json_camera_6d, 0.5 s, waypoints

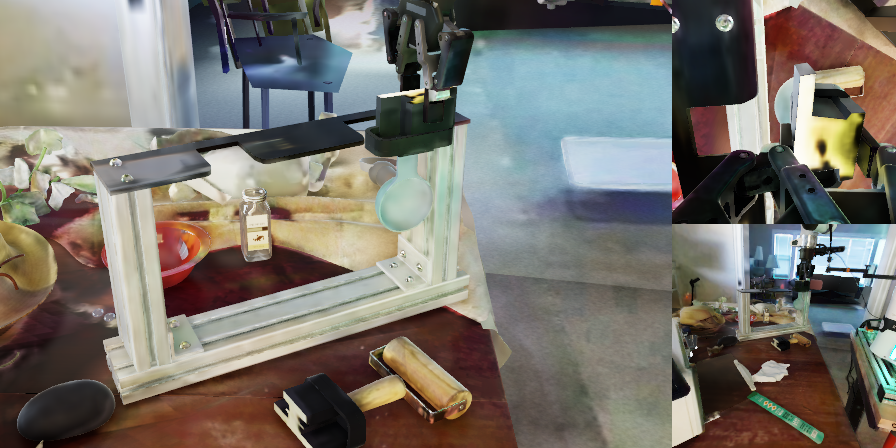R 90 -125 843, 1 89 45, 42 41 -81, 47. Camera 610, 0 -88 -48
{"arm": {"position": [0.090, -0.125, 0.843], "rotation": [0.909, -0.192, 0.370, 0.417, 0.407, -0.813], "gripper": 0.047}}

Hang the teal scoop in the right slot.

{"arm": {"position": [0.092, -0.133, 0.848], "rotation": [0.896, -0.210, 0.391, 0.444, 0.430, -0.786], "gripper": 0.007}}
